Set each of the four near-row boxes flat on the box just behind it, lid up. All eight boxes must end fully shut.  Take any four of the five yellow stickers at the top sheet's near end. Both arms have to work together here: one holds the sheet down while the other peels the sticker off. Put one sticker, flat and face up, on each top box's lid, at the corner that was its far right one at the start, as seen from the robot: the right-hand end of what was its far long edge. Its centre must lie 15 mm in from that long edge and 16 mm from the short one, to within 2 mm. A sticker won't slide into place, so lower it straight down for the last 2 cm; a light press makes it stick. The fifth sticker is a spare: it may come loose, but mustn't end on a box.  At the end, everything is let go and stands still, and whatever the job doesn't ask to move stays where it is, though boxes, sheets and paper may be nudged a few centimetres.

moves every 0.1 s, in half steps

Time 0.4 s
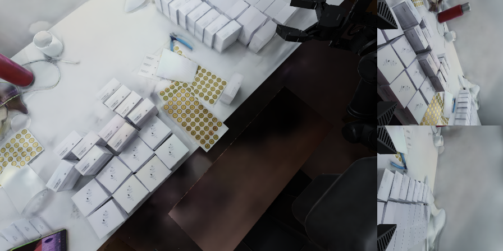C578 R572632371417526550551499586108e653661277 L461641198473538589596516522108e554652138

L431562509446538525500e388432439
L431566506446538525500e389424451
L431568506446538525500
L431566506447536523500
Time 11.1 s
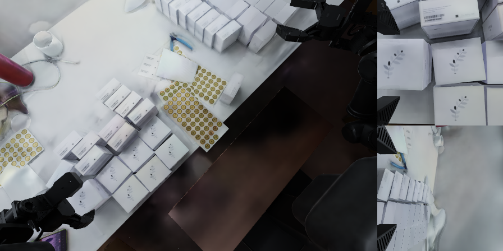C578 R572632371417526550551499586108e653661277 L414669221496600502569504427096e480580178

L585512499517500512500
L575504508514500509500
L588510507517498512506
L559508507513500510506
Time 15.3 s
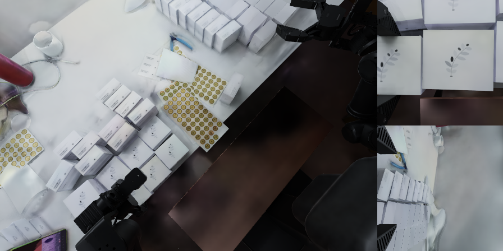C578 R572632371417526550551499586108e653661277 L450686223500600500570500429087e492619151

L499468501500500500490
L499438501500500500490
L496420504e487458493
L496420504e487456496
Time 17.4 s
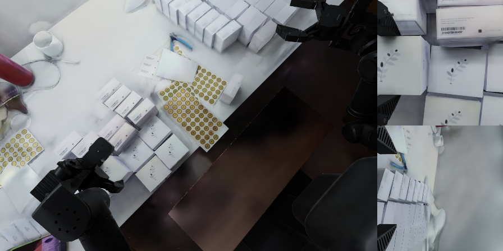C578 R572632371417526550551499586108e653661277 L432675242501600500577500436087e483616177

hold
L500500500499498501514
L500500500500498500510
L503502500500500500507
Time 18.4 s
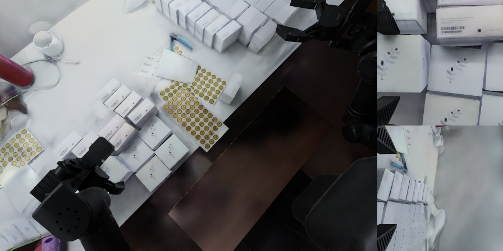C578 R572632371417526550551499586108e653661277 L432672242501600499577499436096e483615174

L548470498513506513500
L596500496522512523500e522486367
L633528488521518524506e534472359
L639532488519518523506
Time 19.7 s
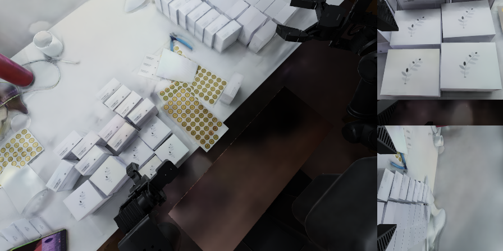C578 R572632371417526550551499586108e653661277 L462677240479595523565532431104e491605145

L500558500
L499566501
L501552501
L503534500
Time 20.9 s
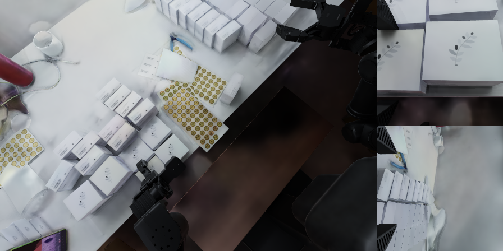C578 R572632371417526550551499586108e653661277 L466691243479595523566531431105e491614148

L516500499492500494500
L517500492483500486500
L506498497492498491500
hold
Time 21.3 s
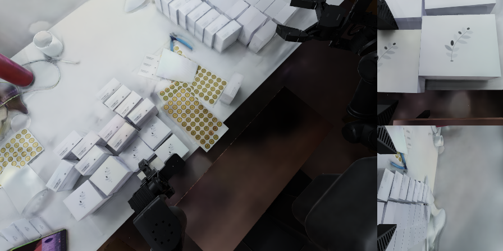C578 R572632371417526550551499586108e653661277 L469691242484597516567523430105e490616151

hold
hold
hold
L506486500486502486490
L510470499471502473490
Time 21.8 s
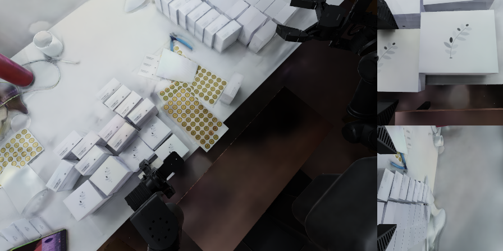C578 R572632371417526550551499586108e653661277 L471689241492599508568511428101e489617154

L496470510479500481473
L488482511489500488478
L494494503494500494485
L494496503500500500490
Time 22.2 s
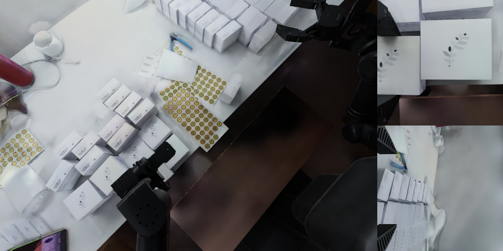C578 R572632371417526550551499586108e653661277 L470686242500600500569500427087e487618161

L499484501500500500490
L499468501500500500490
L497438503
L494416503e486458500
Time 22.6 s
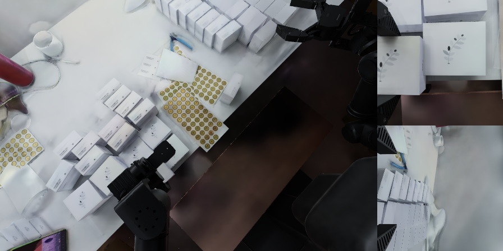C578 R572632371417526550551499586108e653661277 L471681241501600499568498427087e487617161

L493426507e486458500
L496448504
L501476501
L499492501
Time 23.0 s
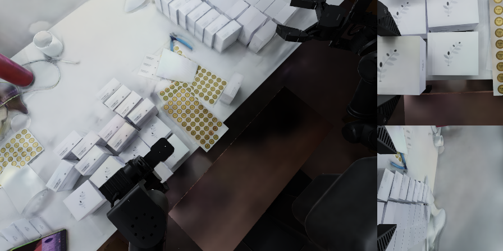C578 R572632371417526550551499586108e653661277 L470670242500600500568500427087e485611161

hold
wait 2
L481500518
L465502536
L439504567500498500490
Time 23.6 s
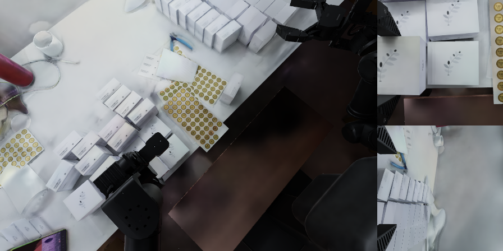C578 R572632371417526550551499586108e653661277 L465670248500600500568500427087e484612167

L419506586500496500490
L427510574e487488585
L443514550500496500490e492480561
L464516521
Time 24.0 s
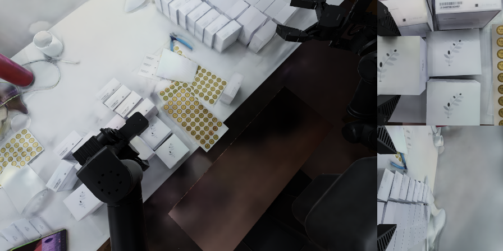C578 R572632371417526550551499586108e653661277 L453673260500600500570500428087e482612182

L489518505
L499510499
L500506500
L501502501
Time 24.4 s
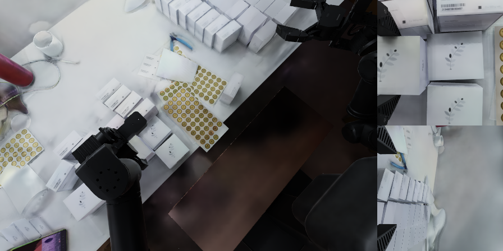C578 R572632371417526550551499586108e653661277 L452675261500600500570500429087e482612183

hold
L501502501500500500514
L501502501500500500510
L501502501500500500507
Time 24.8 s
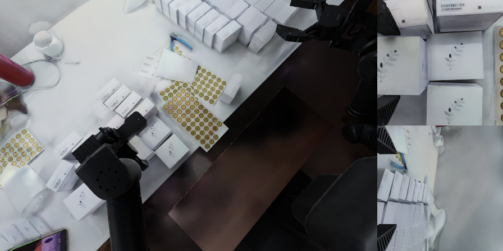C578 R572632371417526550551499586108e653661277 L452675261500600500570500429095e482612183

hold
hold
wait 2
L500480500
L500458500
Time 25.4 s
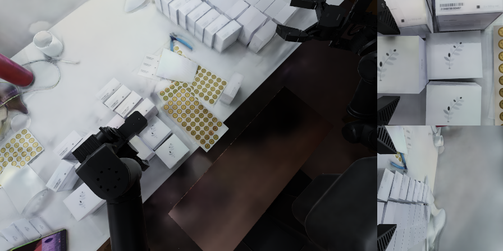C578 R572632371417526550551499586108e653661277 L453673261501600499570499429096e482612182

L541468499511500512500
L583492497522502523500
L619522494522508523506e510508421
L622530494524508522506e512512438
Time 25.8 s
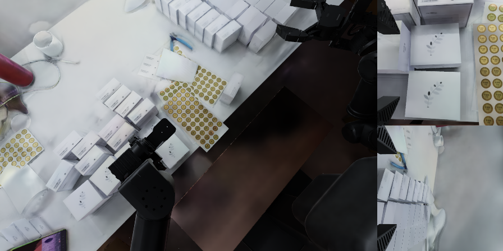C578 R572632371417526550551499586108e653661277 L468672261485598515568522430098e483613172

L596524490518506516507
L575520491511504509500
L534510495504502504500
L514506495
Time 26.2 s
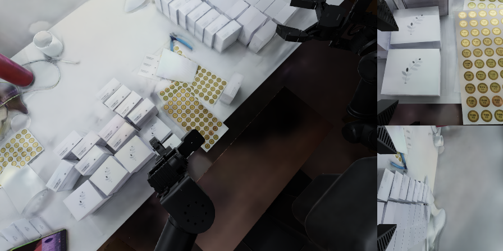C578 R572632371417526550551499586108e653661277 L480675260479595523565531431104e484616167

hold
hold
L511518506493500496500
L525536515486500488500
L529548519482500484500
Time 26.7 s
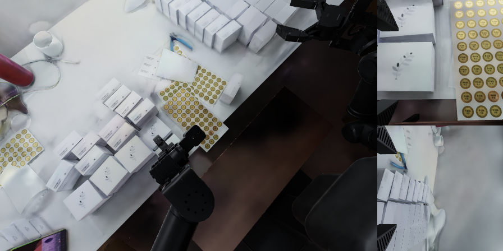C578 R572632371417526550551499586108e653661277 L483680262485597516567522429104e484618172

L521554516482500484500
L510540507487500487500
L501522499492500491500
L506500492489500491488
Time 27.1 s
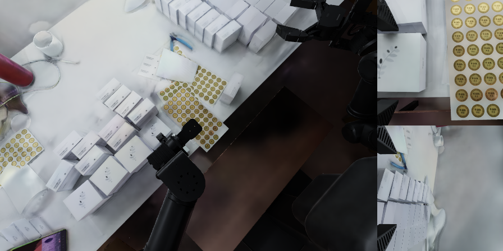C578 R572632371417526550551499586108e653661277 L486687263493599507568510427103e484620179

L514490486486500488488
L506486494490500490474
L500492500492500491479e490474518
L499496501496500496486e491478514
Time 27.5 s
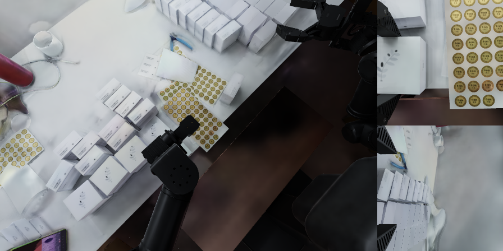C578 R572632371417526550551499586108e653661277 L487685262500600500568500427087e483617181

L496496501499500501490
L499484501500500500490
L499468501500500500490
L497436503
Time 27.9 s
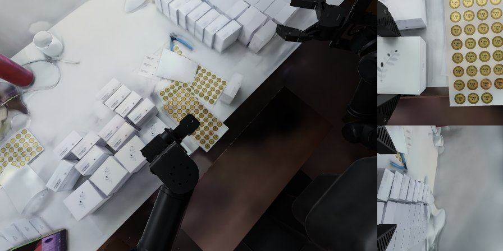C578 R572632371417526550551499586108e653661277 L488681261501600499568499427087e482614182

L494414503
L496426507e486446505
L498450507e487450507
L496474504
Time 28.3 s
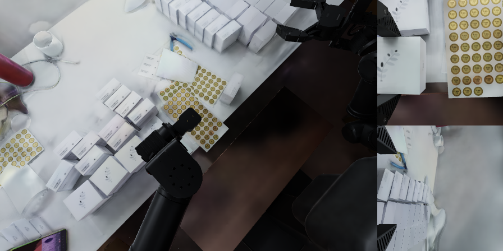C578 R572632371417526550551499586108e653661277 L488669262500600500568499427087e480606183

L494488503
hold
hold
hold
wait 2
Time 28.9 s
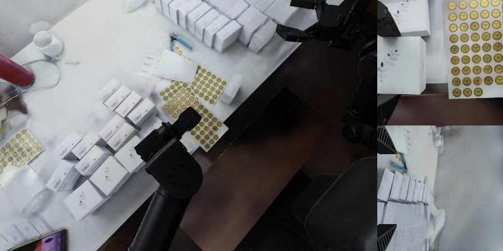C578 R572632371417526550551499586108e653661277 L488669262500600500568500427087e480605184

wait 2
L483502520500498500490
L465504539500496500490
L441504571500492500490
L421504593501490501490e506484584
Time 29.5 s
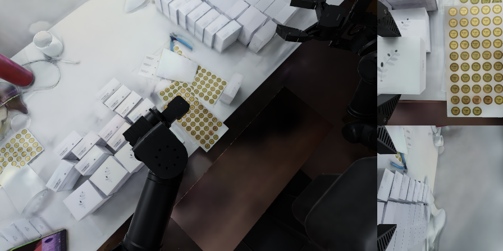C578 R572632371417526550551499586108e653661277 L481670270500600499570499429087e480605190

L425508581501490501490e509484575
L435512557500492503490
L466520525
L490522504
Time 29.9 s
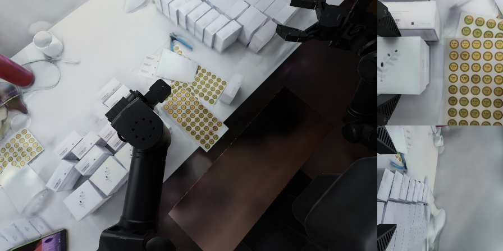C578 R572632371417526550551499586108e653661277 L469672283499600500574501432087e482604202

L501516499
L503508500
hold
hold
hold
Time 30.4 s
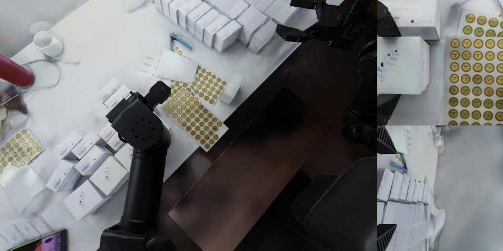C578 R572632371417526550551499586108e653661278 L468673282499600500574500432087e482604202

R480506486500492497492 L503500500499500499514
R459514472499484496492 L501500499499500499510
R420528446497468491476 L501478499500500500507
R392538426496456487479e523482556 L501456499
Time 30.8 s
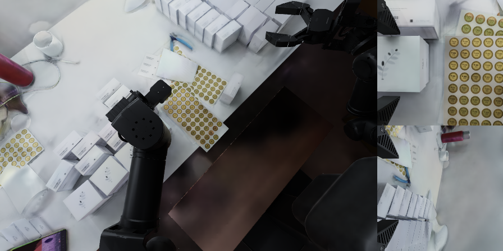C578 R560636363412531535536498593093e654659282 L469671282500600500573500432096e482603202

R381540417497452486467e514476572 L550454485500508500482
R383540422497452486477 L598464472500516500482e489470469
R380540416496452484468 L628478463500524500467e491474473
R380538419497452486477 L627480461500524503476
